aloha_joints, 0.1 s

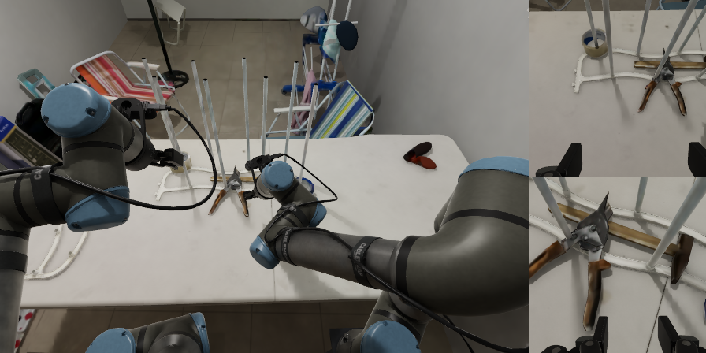R joints -39 -96 -127 -24 75 26, 490 -27 143, 47 13 -87, 35 -94 5, 46. L joints -77 -55 -112 -77 85 11, 376 227 422, 46 0 -89, 0 -100 1, 88. Camera -60 -19 927, 62 -2 -78, -2 -100 1
[-1.352, -0.967, -1.950, -1.345, 1.485, 0.190, 1.00, -0.683, -1.669, -2.219, -0.415, 1.305, 0.462, 0.52]

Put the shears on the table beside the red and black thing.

[-1.352, -0.967, -1.950, -1.345, 1.485, 0.190, 1.00, -0.642, -1.805, -2.149, -0.351, 1.297, 0.463, 0.52]
